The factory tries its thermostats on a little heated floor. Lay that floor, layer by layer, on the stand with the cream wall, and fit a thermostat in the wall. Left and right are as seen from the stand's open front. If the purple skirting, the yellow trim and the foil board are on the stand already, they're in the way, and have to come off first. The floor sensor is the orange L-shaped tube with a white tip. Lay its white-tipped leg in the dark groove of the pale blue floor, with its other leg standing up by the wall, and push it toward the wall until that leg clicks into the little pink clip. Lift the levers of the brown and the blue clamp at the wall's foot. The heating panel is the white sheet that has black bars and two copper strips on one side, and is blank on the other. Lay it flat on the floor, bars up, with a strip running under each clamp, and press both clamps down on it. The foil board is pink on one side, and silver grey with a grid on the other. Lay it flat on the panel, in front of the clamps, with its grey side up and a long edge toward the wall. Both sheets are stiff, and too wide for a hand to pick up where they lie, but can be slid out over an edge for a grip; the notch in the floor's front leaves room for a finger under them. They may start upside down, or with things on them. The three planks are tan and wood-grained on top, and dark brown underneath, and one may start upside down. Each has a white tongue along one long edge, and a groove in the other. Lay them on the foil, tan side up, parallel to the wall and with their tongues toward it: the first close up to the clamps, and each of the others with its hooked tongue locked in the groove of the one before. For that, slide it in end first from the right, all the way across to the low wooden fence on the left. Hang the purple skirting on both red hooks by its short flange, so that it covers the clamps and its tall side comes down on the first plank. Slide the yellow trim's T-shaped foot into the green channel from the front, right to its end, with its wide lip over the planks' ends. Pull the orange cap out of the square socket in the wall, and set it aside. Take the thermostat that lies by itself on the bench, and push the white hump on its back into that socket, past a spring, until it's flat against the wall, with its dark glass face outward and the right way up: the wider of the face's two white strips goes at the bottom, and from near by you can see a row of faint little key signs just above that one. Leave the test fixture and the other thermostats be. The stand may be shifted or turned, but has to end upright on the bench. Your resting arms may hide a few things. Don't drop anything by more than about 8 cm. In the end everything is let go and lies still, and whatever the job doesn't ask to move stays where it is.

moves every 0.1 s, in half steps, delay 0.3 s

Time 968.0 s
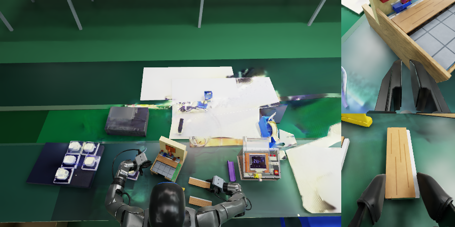C555 R539794332418551526530499595039e562738295 L463779358574558533542499409010e426742300

hold
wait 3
R494478502 L503500498
R487454502500502500490 L506500498
R456442504501506504490 L508498497
R427448504500508507490 L508498497
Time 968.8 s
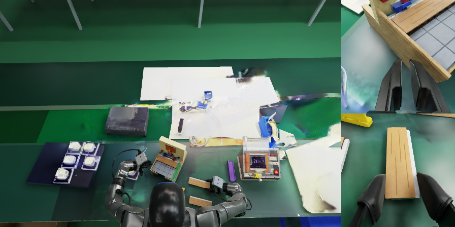C555 R539794331418552526530500595040e563736295 L463779358574558533542499409010e426742300

R420456505499510506490 L509498496
R441468502499506506490 L506498498
R449474504501504504490
R455474509502506503490
R458472510503504505490
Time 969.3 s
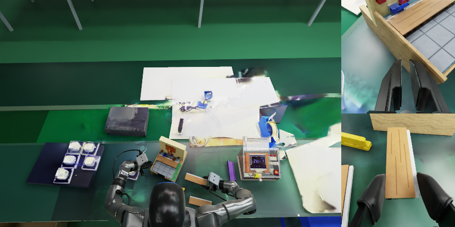C555 R532783333422554531536499593040e568721295 L464779357574558533542499409010e425742299

R461476508503504505490
R467480509503502505490
R471478508
R474480508503502505490
R475478510505502504490
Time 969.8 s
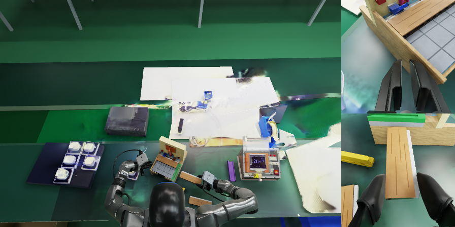C555 R525780334423554534541500591040e569717295 L465779357574558533542499409010e425742299

R474478511505502504490
R474478511506500505490
R480480509506500505490
R484482509506500505490
R484482509506498505490
